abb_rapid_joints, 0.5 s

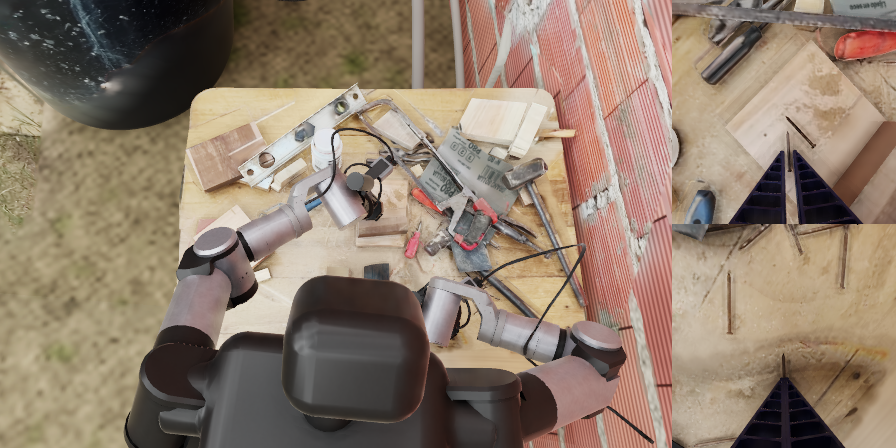R joints -31 -58 65 -128 -30 87 37, 215 -237 13, 16 -20 -97, -77 -64 0, 2. L joints -62 13 -54 -59 43 58 74, 482 -63 37, 35 -30 -89, -65 -76 0, 10. Camera 15 -2 1302, 30 1 -95, 7 -100 1
T_ROB_R: MoveAbsJ [-30.6,-58.1,64.6,-128.0,-30.2,86.6,36.6], vmax, fine, tool0;
T_ROB_R: g_MoveTo 2.0;
T_ROB_L: MoveAbsJ [-62.4,13.3,-54.4,-58.6,42.8,57.9,74.4], vmax, fine, tool0;
T_ROB_L: g_MoveTo 10.0;

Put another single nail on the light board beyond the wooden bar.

T_ROB_R: MoveAbsJ [-31.9,-60.4,62.1,-133.9,-33.8,91.1,37.9], vmax, fine, tool0;
T_ROB_R: g_MoveTo 0.0;
T_ROB_L: MoveAbsJ [-65.9,17.7,-55.3,-67.1,46.0,64.2,70.1], vmax, fine, tool0;
T_ROB_L: g_MoveTo 29.8;
